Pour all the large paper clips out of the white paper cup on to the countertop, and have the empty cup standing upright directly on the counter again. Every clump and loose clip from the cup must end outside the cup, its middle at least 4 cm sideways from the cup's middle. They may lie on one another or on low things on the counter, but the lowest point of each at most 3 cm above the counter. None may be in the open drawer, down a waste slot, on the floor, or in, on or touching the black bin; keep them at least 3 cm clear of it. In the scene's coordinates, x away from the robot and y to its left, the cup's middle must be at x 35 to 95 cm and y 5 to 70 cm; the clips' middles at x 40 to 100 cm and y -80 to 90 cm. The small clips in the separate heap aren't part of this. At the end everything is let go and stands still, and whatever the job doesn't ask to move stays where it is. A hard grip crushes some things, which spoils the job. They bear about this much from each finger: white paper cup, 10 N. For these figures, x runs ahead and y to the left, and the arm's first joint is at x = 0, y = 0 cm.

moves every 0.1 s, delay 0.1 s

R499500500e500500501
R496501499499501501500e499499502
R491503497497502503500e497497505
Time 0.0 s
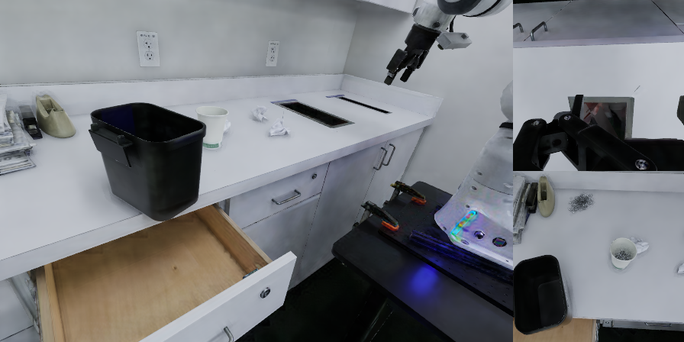C530 R616528462493597525418509444088e666437339

R484505495495504505500e495495509
R477507493493506507500e493493513
R470509492491508509500e491491517
R464509491489510510500e488490521
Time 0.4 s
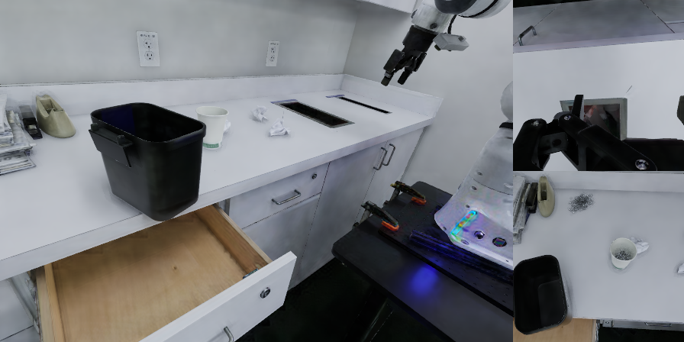C530 R612530460489597521415502447088e665437341

R459510491487511511500e486488525
R454509491485512512500e483487529
R449509491484514513500e480486532
R444509490482515513500e478486534
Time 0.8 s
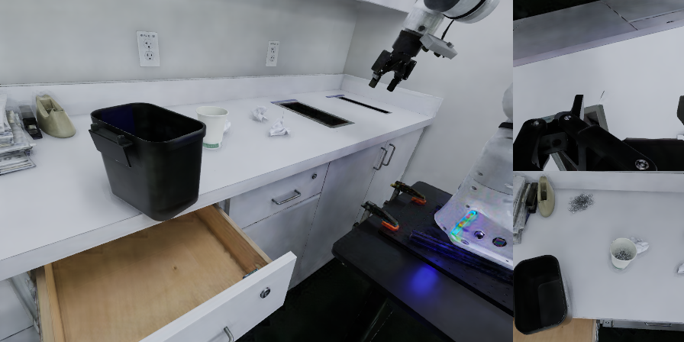C530 R601534456479597510411485457088e662434345

R440510488480516513500e476487536
R437510487478517514500e474488538
R434510485477518514500e472489539
R432509484475519514500e470491540
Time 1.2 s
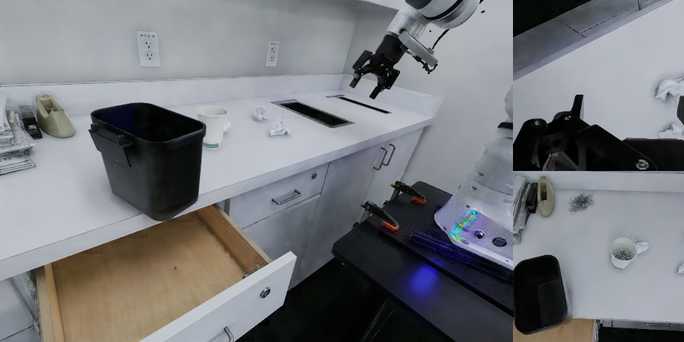C530 R584538450464593496410464477088e657431354

R430508483474519513500e468492540
R428507482473519513500e467494540
R427507482472520513500e466496540
R426507483471521513500e465498540
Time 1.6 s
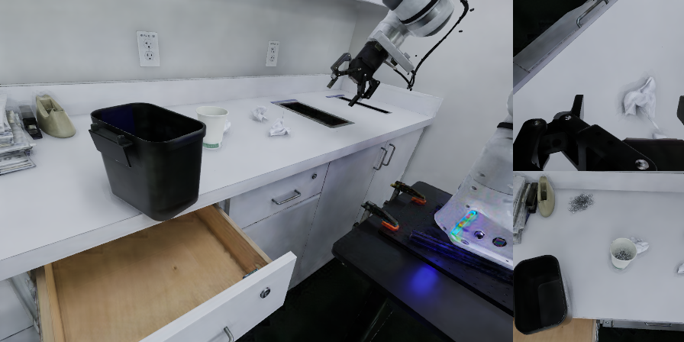C530 R564541443449584483414449506088e649429363

R427507483470521512500e464500539
R427507484470521511500e463502538
R429507485470521510500e463504537
R430507486470521510500e463506536
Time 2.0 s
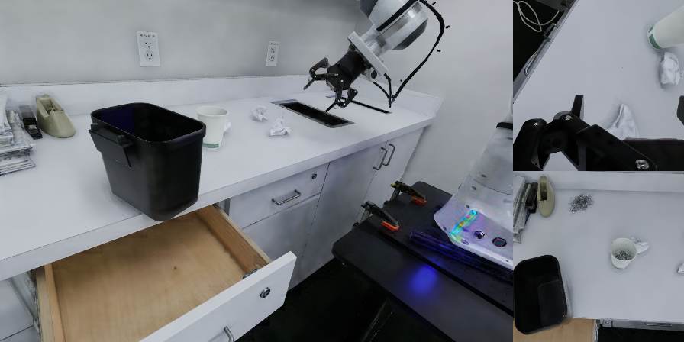C530 R544544436433570473426445539088e640429373

R433508487470521509500e463508534
R436508489470521509500e464510532
R440509490471520508500e465511530
R443510492471520507500e466512528
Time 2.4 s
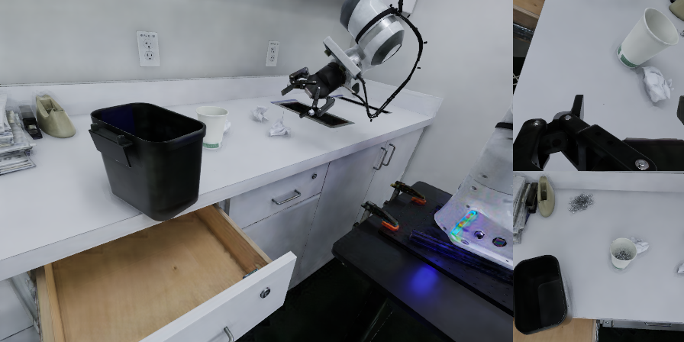C530 R526547431421555471443454569088e631431381

R447510493473519507500e467513526
R451511494474519506500e469514523
R455511495476517505500e471514521
R460511496477516505500e474513519
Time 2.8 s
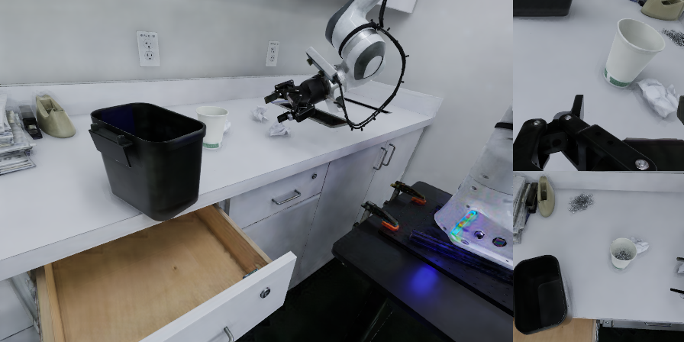C530 R512551427413542475461472588088e622434388

R464509498479515504500e476513517
R468509499481514504500e479512515
R472507500484512503500e481511512
R476506500486510503500e484510510
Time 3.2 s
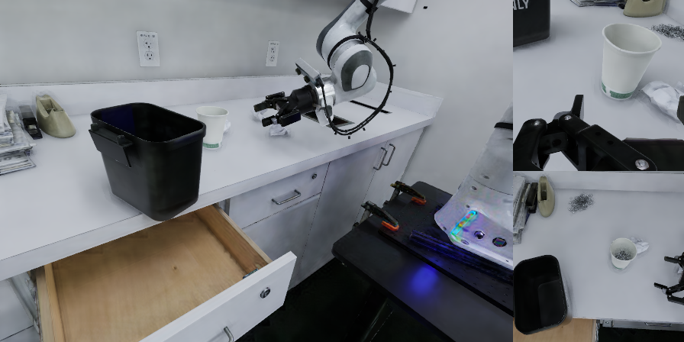C530 R503555425408535481477491597088e616437392

R480503501489508503500e487508508
R485501502492505502500e491506506
R488499503495503502500e494504504
R491497503496502502500
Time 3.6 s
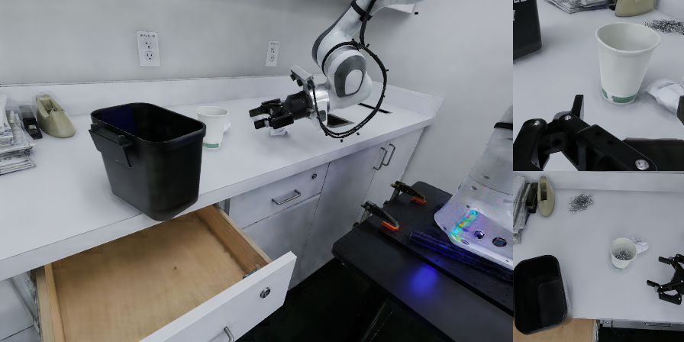C530 R500557424407533484482498598088e613439393

R492496503497502502500
R492495502498502502500
R493495502498502502500
R494497502
